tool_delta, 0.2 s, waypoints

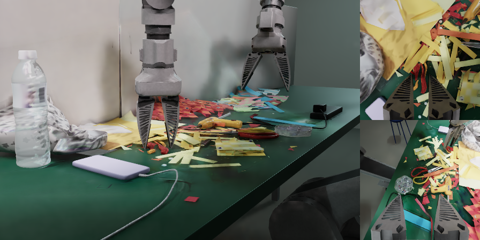R 250 120 1191, -12 93 -36, -95 0 33, 119. L -52 221 928, -2 100 8, 99 0 17, 51. Camera 239, 0 18 98, 100 0 0

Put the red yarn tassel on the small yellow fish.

R500500500500500500501 L501500503500500500499
